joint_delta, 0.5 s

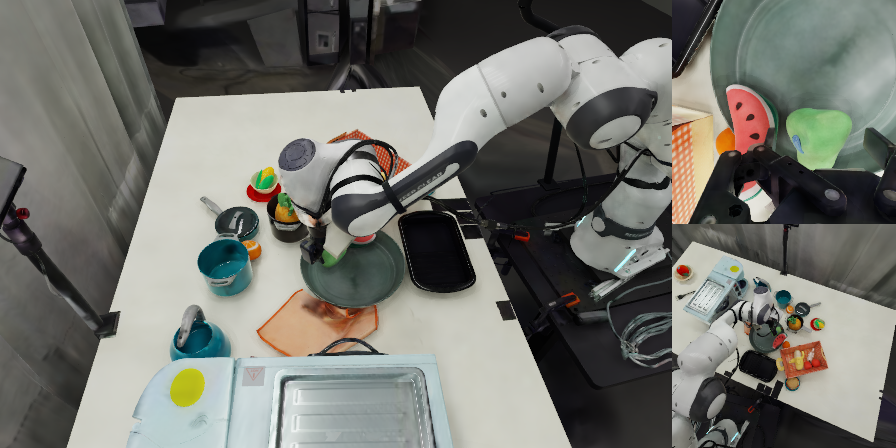R joints 3 46 -14 -80 1 114 47, 666 -123 62, -22 -14 -96, 79 55 -26, 88. Camera 813 492 843, -16 -65 -74, -97 24 0

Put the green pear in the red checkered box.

R494522503497506529505499
